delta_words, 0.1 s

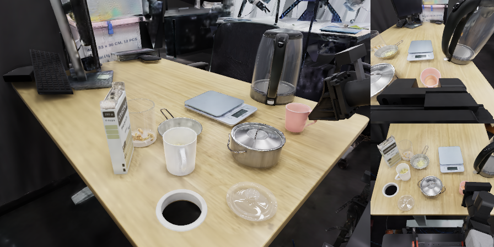R 330 286 533, -56 46 69, 77 -2 64, 11. Camera 348, -1 49 87, 100 2 0

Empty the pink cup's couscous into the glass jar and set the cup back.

R left 4 down 5 away 2 tipaway 1 tipleft 1 close 11
